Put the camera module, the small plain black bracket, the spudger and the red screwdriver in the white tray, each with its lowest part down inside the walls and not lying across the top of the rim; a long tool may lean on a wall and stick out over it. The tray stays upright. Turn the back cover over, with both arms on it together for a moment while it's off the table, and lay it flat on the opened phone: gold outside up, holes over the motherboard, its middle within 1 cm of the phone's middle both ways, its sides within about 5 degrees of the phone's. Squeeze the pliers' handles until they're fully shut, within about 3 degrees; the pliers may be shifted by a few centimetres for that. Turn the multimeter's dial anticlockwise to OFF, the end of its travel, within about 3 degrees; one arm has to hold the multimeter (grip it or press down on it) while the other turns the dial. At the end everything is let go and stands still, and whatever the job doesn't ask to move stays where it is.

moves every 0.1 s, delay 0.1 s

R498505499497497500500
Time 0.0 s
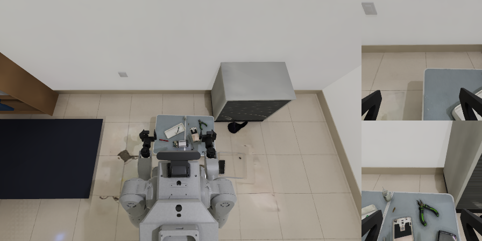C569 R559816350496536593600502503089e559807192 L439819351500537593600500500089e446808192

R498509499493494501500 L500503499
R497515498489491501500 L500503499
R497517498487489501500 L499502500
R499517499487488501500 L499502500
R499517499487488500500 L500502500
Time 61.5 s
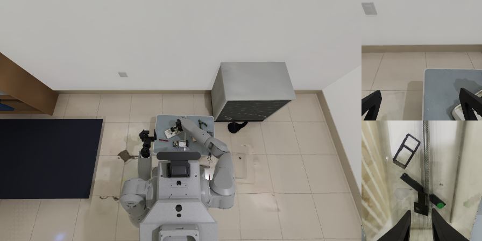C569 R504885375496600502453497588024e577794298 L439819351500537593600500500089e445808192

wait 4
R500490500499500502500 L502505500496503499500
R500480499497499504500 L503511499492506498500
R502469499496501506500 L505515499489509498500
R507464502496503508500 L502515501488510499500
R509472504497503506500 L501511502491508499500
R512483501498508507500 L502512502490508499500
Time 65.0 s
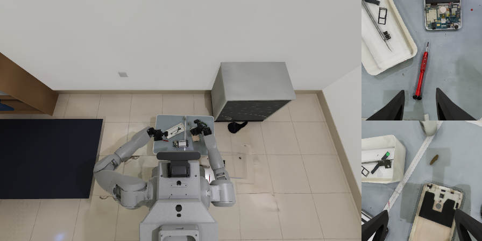C569 R537868368455581538586529541081e582813242 L464868344538592496495498400033e378785266

R508507494492511496509e569478518 L509515505502513503494
R516510497492508489500e572475527 L506517506502506502500
R522508502493507486500e562475532 L504518504502503501500
R521505504494505487500e545480528 L502514500
R518506505495503486500e535481531 L502507499
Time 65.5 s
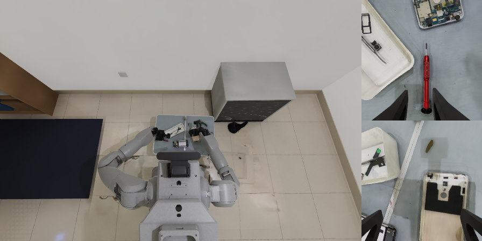C569 R537872365466588533593525528089e594809247 L466876345534594494482500402028e382786271

R512506505496501486500 L502501500
R506504506497500488500
R505500506499500493500e513489521
R504501505498500494500e510491519
R510503506498501491500
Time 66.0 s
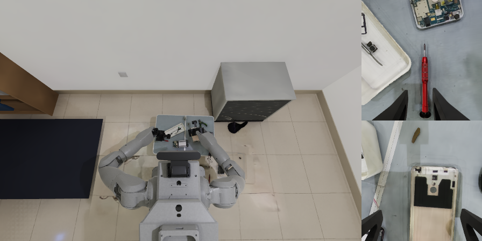C569 R537875364481594528595511528089e602804259 L466876345534594494482500402028e382787271

R508505506497501489500
R501503505497500491500e503491524
R499500504499500495500
R504496507
R508497507
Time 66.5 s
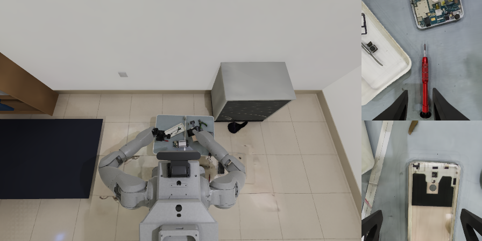C569 R538877365492597524596501526089e603801266 L466876345534594494482500402028e382787271

R505500502
R503500501
R502500501
hold
hold
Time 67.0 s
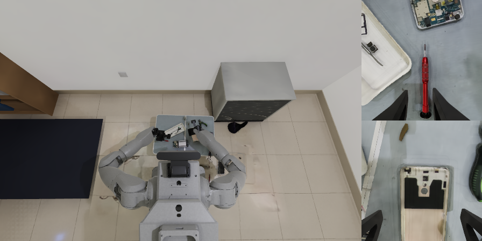C569 R539877366493597525597500526089e603801266 L466876345534594494482500402028e382787271

hold
L494505499500500503500
L490508498501500506500
L490508497501499506500
L494508497500499504500
L496508500
L497509500
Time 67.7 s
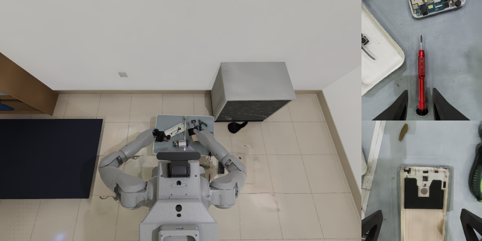C569 R539877366493597525597500526089e603801266 L463880345527596495482500402028e382787271

L498509499
L499508498500500501500
L498508498
L499506498
L499504499
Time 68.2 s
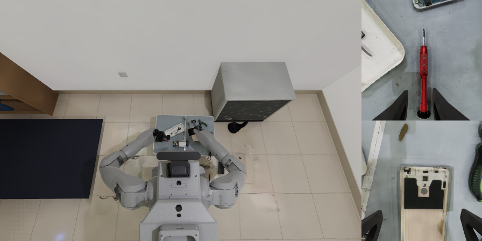C569 R539877366493597525597500526089e603801266 L463883345526596496483501402028e383788271

L499502499
L500501498
L500501498
hold
hold
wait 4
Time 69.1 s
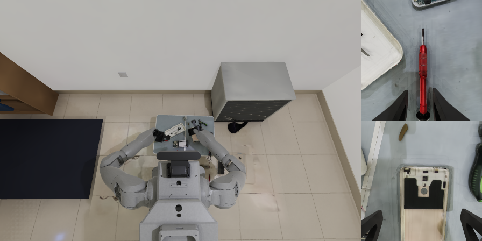C569 R539877366493597525597500526089e603801266 L463883345526596496483500402028e384788271

L500502500
L500504500
L500506499
L500507499
L501507499
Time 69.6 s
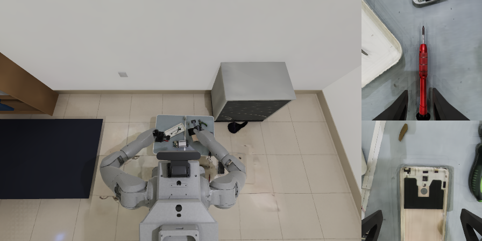C569 R539877366493597525597500526089e603801266 L462885345526596496483500401028e384788271

L501506500
L501505500
L501505500
L501505500
L501505500
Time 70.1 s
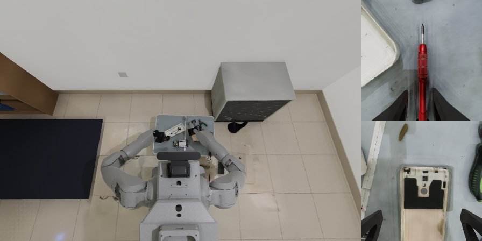C569 R539877366493597525597500526089e603801266 L462887345526596496483500401028e385789271

L501505500
L501505500
L500500500
hold
hold
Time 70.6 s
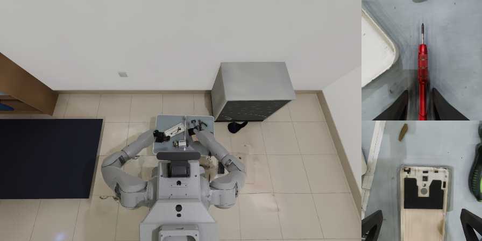C569 R539877366493597525597500526089e603801266 L462888345526596495483500402027e386790271

hold
L500501500500500500478
L500501500500500501478
L500501498499500501489
L500501497
L500500498
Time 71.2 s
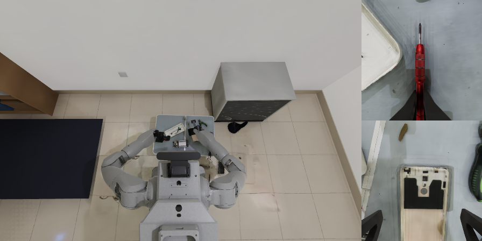C569 R539877366493597525597500526089e603801266 L462888346526596497483502402007e386790271

L500500498
hold
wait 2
L500491498
L499481496
L500468498501499500500
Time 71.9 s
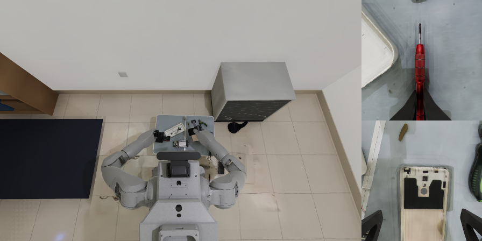C569 R539877366493597525597500526089e603801266 L463886343525597494482499402007e385789271

L498458503502497500500
L508465513502490500500
L519475523502485499500
L521486520502488499500
L529491518502489498500
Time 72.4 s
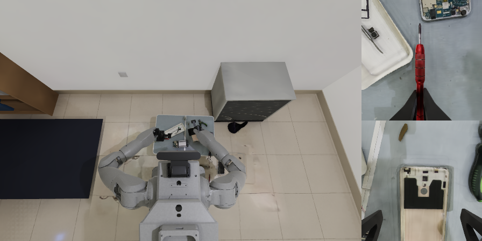C569 R539877366493597525597500526089e603801266 L467873347525597498498499400007e384788271

L529493523502485499500
L525495520501488499500
L527494520501488498500
L529494523501485499500e533520501
L520495522502487500500e528517499
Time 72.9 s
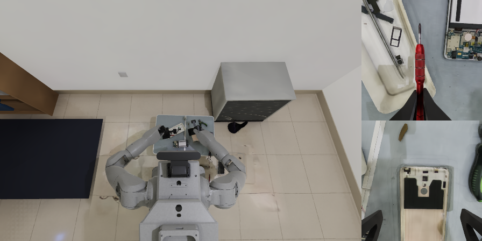C569 R539877366493597525597500526089e603801266 L478872355525597504521498402007e395795273

L528496518502488499500
L531497518501485499500
L523498516501487499500
L524504516501490498500
L521512515500490499500
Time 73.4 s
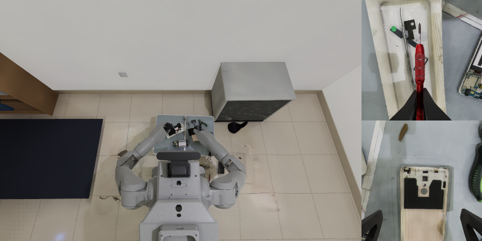C569 R539877366493597525597500526089e603801266 L489870363524597510539500408007e411803272

L516516510500491500500e558526476
L518522500499494498500e547519480
L516523496499497498500e533512486
L507520498
L498510503
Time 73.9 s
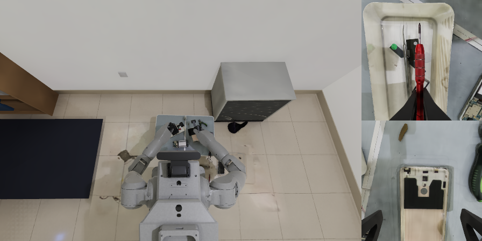C569 R539877366493597525597500526089e603801266 L496879363524597510546498411007e428811266

L494506507
L494505508e513504495
L496506506e515504493
L501507503
L504509498
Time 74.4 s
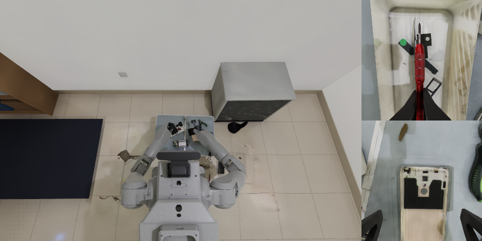C569 R539877366493597525597500526089e603801266 L493882367523597513548500412007e433812264

L500508501
L498506504e512503495
L498503504501499500512e511503495
L501501502501499500512
L501499501501499499509
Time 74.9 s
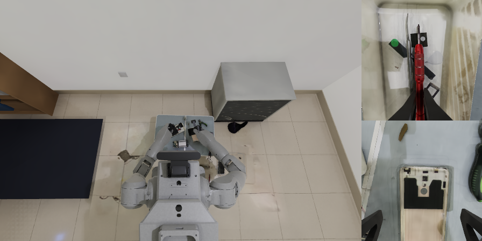C569 R539877366493597525597500526089e603801266 L493885366523597512547500412016e436813263

L499499503
L498499502
L498499503
L498499503
L499499502
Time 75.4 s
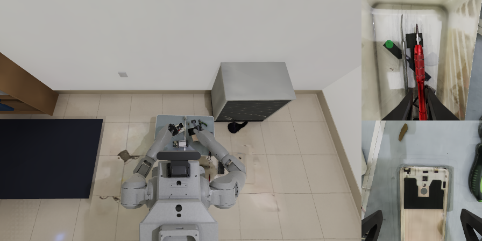C569 R539877366493597525597500526089e603801266 L493886366523597512548500412017e437813262

L499499501
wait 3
R502505500 L500491501500500499500
R503510500500500501500 L500482501501500498500
R503517499e509491511 L499470501502501496500
R504520500499501501500e509490515 L495465501503500496500e494502487
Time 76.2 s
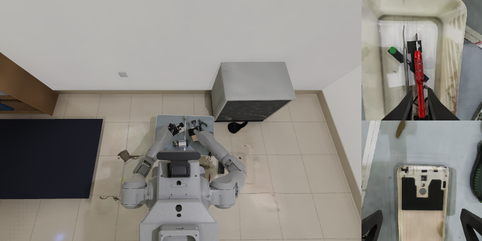C569 R539882364494597525597499526089e604800267 L496879366527595514547500412017e436813260

R505511504 L493477499502499497500e501503487
R505504509 L490480495503500496500
R502506506e506492513 L493476487503502492500
R499507502e507490515 L492479487502502493500
R499502503 L476486488503502495500e492503474
